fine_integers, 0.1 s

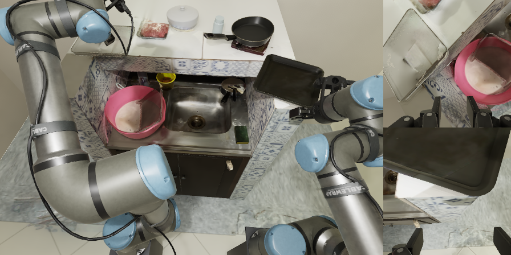R 378 -344 417, 47 -2 -88, -2 -100 2, 88. L 568 390 566, 43 18 -89, -59 -69 -43, 36. Camera -106 32 1018, 57 3 -82, 7 -100 1
37814,-34392,41722,30283,-203,7487,8759,56812,39035,56605,-25655,10198,-4807,3595

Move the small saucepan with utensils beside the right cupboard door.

37816,-34394,41726,30282,-204,7488,8760,57022,38803,56444,-25642,10169,-4828,3586
